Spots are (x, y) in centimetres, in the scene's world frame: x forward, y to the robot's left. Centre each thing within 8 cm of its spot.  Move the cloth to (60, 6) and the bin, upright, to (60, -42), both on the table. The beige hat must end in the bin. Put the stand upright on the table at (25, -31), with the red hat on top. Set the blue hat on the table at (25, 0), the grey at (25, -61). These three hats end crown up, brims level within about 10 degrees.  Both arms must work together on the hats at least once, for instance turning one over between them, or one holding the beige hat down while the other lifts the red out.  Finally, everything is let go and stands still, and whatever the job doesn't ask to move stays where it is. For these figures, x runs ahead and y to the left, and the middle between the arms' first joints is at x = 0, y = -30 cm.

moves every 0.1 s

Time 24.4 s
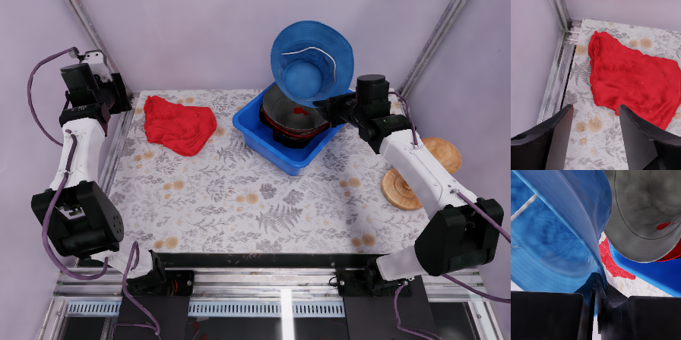C560 R542648392471549582516587454001 L396649400485545588598500518050

R464499485519483476499
R446495478530474465499
R433487474540468456499
R430478475548465452499
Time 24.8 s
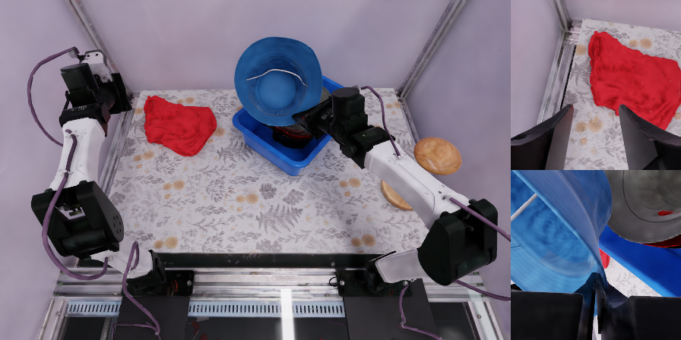C560 R524651383460542582551584481001 L396649400485545588598500518050

R432475478553465450499
R433478479554466449499
R432482480556469450499
R430489481556472450499
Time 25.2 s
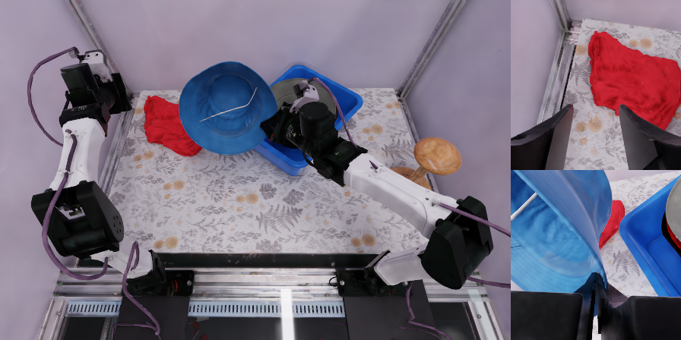C560 R500646373442523578576549542001 L396649400485545588598500518050

R426500484558478452499
R423506484559482454499
R422504485562484458499
R422500485564485461499
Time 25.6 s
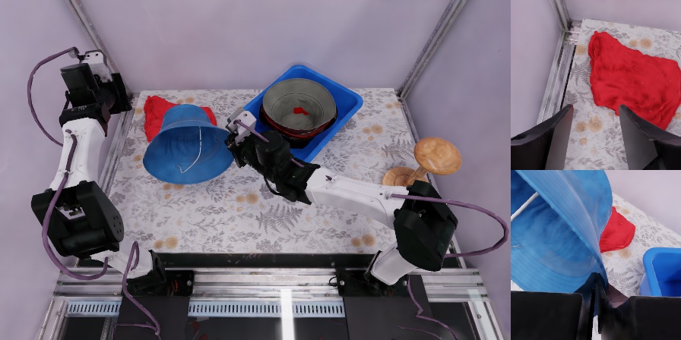C560 R475654363429514569567485573002 L396649400485545588598500518050

R421494486566486464499
R419485485567485467499
R417480483567484469499
R416480479566483469499
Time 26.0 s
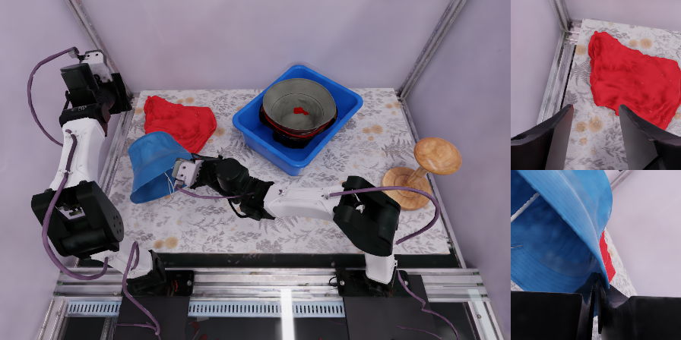C560 R449659356419506558536426557002 L396649400485545588598500518050

R419485477563483469499
R421493475561482469499
R446505477548486475499
R469518480535490481499
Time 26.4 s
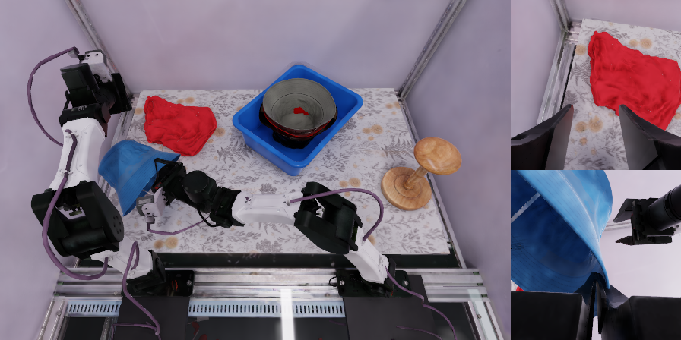C560 R428659349411502545506401515002 L396649400485545588598500518050

R495530484521495487499
R508534487512497494499
R519536486506498496514
R525530485503499497505
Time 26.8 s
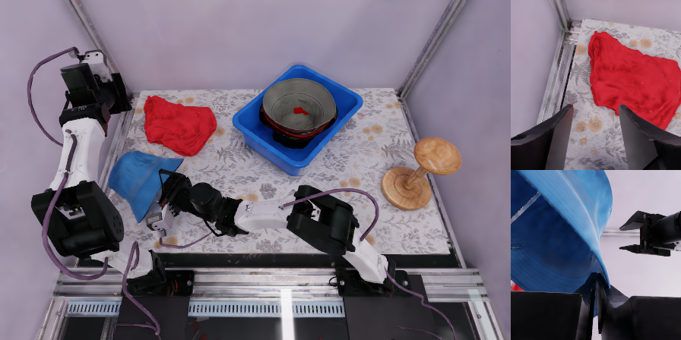C560 R431668346409502542499400503006 L396649400485545588598500518050

R528531484500499495505
R530532483498499493500
R528540483497499491506
R526543484497499490500
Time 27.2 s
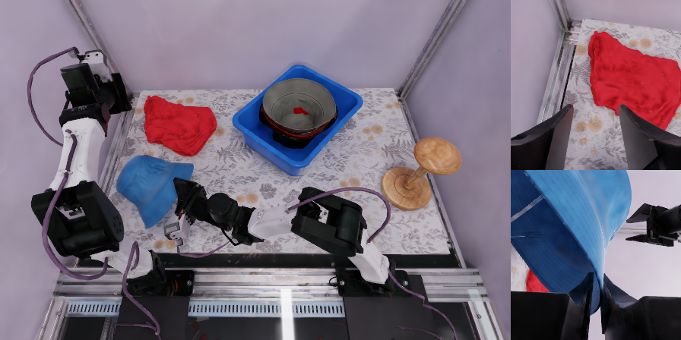C560 R439673342409503542498400502008 L396649400485545588598500518050

R524546484496500490507
R522549485496500489500
R520553486495500489509
R518556486495499488506
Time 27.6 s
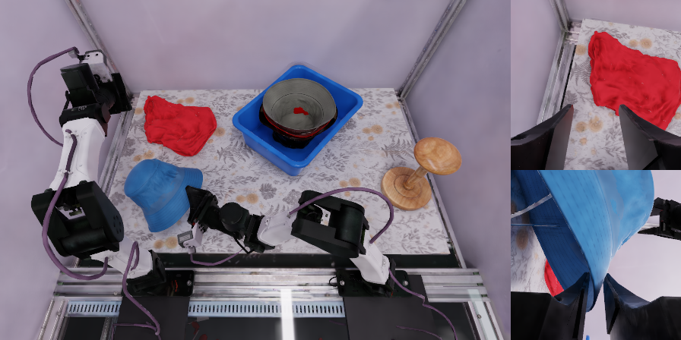C560 R448682339410506543494400503018 L396649400485545588598500518050

R515560488495499487512
R513563488494499488508
R509563490495499489517
R507558492495499491512
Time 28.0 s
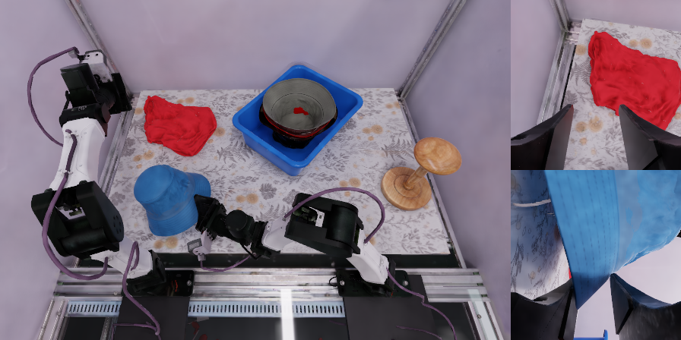C560 R452695337411516542486401506035 L396649400485545588598500518050

R506551492494499489519
R506539492493499488512
R507527492491499484514
R508521491489499479507
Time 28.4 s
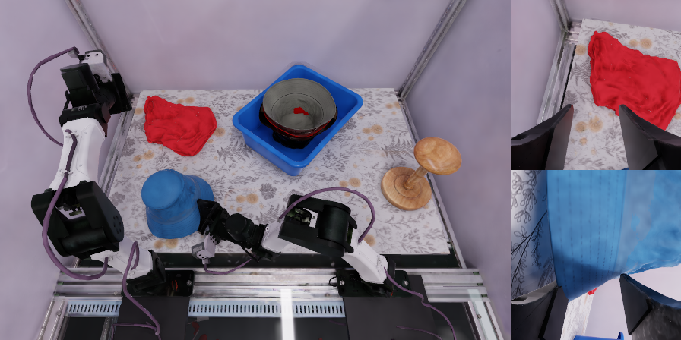C560 R454704336413526541476403510054 L396649400485545588598500518050

R511515490487499474509
R511504490487499473505
R514502488489499478500
R519506486491500482500
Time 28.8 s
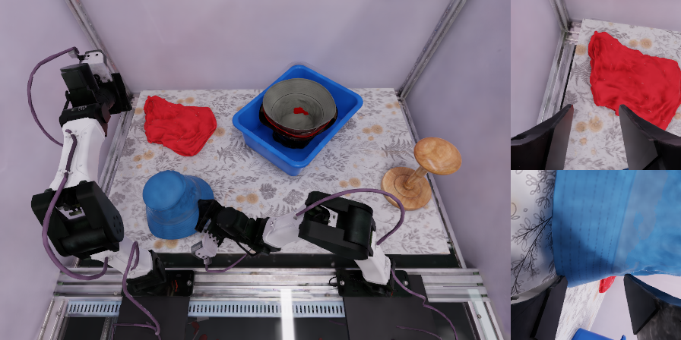C560 R456703335419545538459411518060 L396649400485545588598500518050

R522513485493500487500
R521516486494500490500
R517515489495500492500
R511511492496500494500
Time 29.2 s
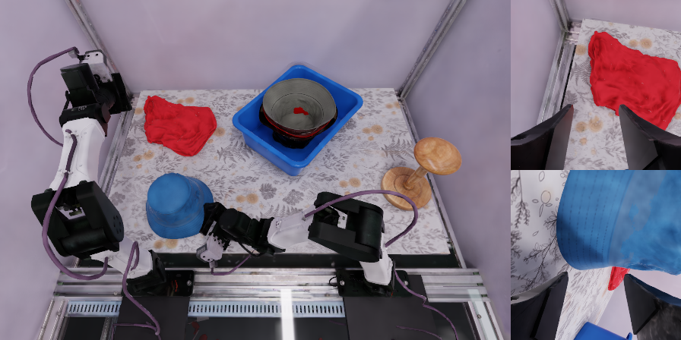C560 R461706332423552536453415521060 L396649400485545588598500518050

R506505494497500496500
R504503495498500497500
R504503495498500497500
R504503495498500497500
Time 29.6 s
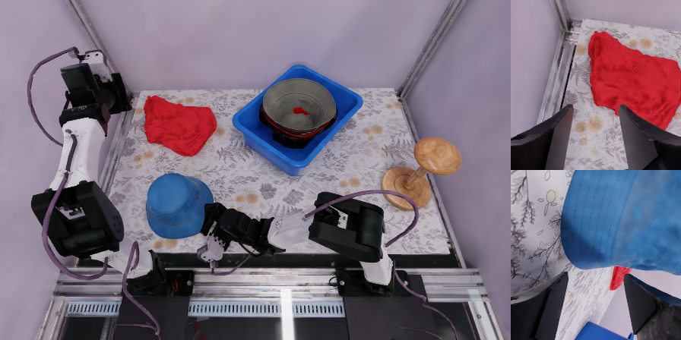C560 R461706332423553536452415522060 L396649400485545588598500518050

R504503495498500497500
R503502496
R502503498
R502503499
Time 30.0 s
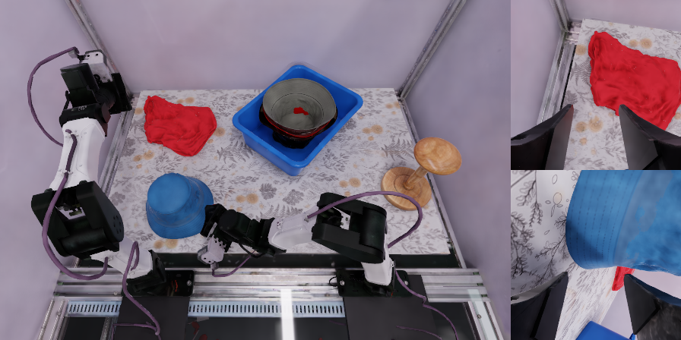C560 R462706331424555535450417523060 L396649400485545588598500518050

R501502500
hold
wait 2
R500491500
R501482500
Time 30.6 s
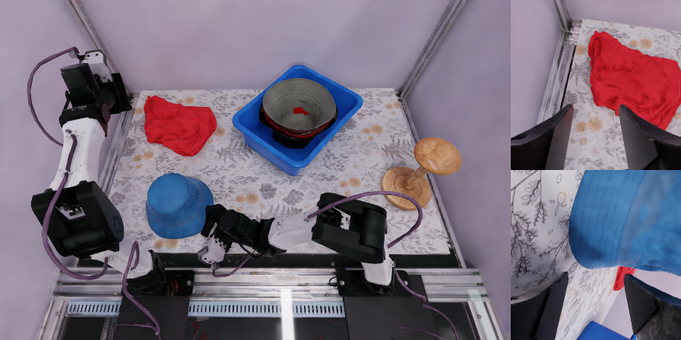C560 R462706330425556535449417523060 L396649400485545588598500518050

R503459499
R503437499
R503421498
R501412499
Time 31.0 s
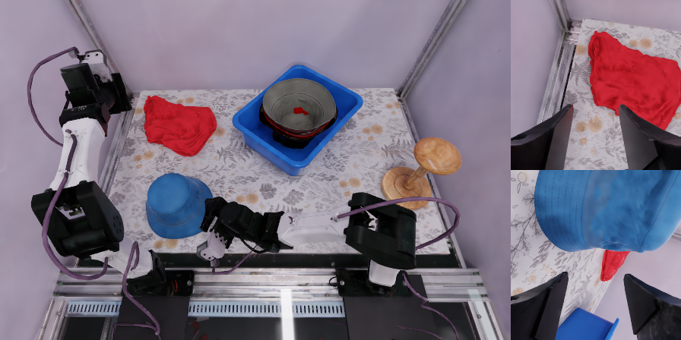C560 R464688330424554536451416523060 L396649400485545588598500518050

R503415500
R508425500499500497500
R517444510501505495531
R524457521502509495531
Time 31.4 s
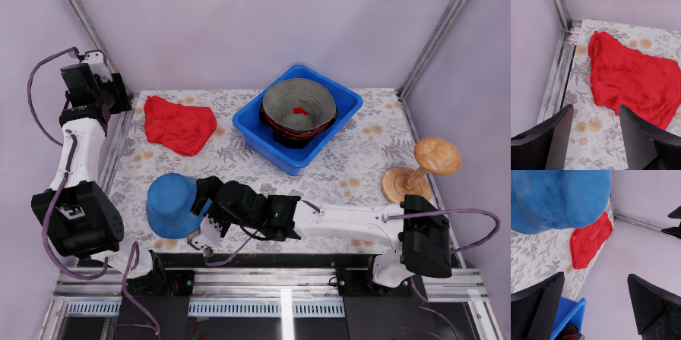C560 R465662330422550537455413522079 L396649400485545588598500518050

R535477542506517496523
R544488562509525498500
R554494575513531501500
R560499577515534502500
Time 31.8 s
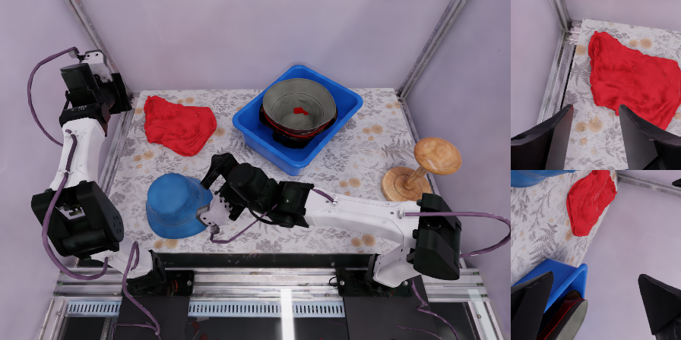C560 R477659345433549555458413526091 L396649400485545588598500518050

R566498572516535504500
R568490569518536505500
R574484562520536507500
R578480557521537507500
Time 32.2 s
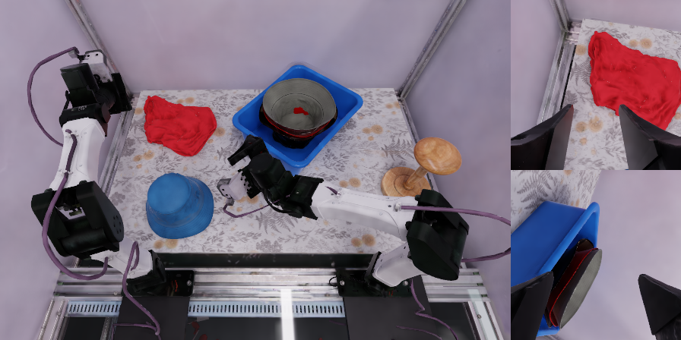C560 R498663364456541580467410529091 L396649400485545588598500518050

R584481548521537506500
R587481542520538506500
R591483532519538505500
R594483524519539505500
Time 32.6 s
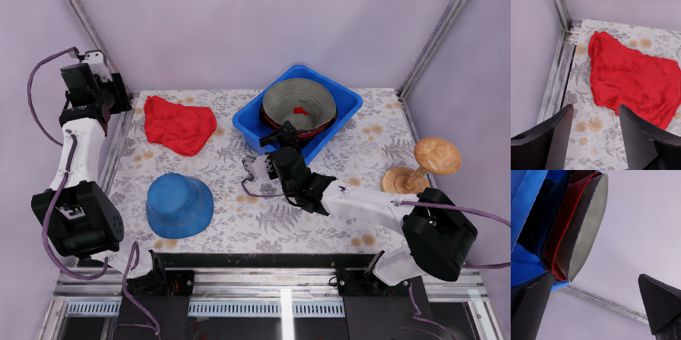C560 R524663376486528595479406525091 L396649400485545588598500518050

R596485513519539505500
R597487504518540504500
R597489494517540504500
R596490486517541504500
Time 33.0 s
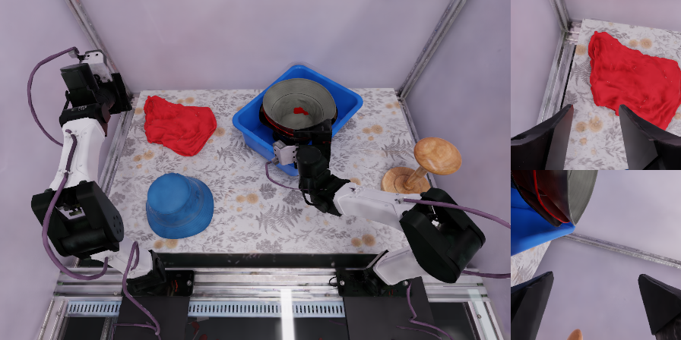C560 R549663378516517597487403520091 L396649400485545588598500518050

R595492476516541504500
R593495468516542504500
R584496464514539504500
R576497462513536504500
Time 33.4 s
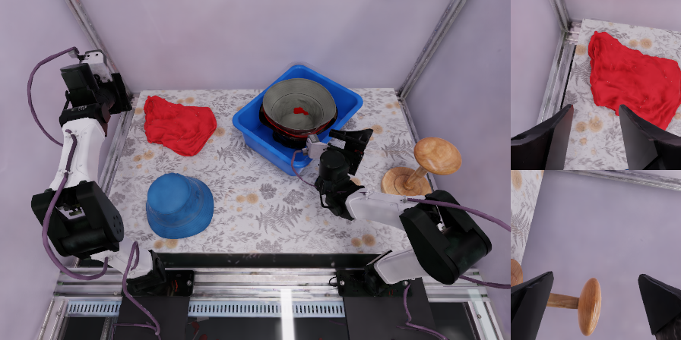C560 R579664370555506583496401510091 L396649400485545588598500518050

R556496469511528503500
R541496476509521502500
R523496486506513501500
R513498492504508501500
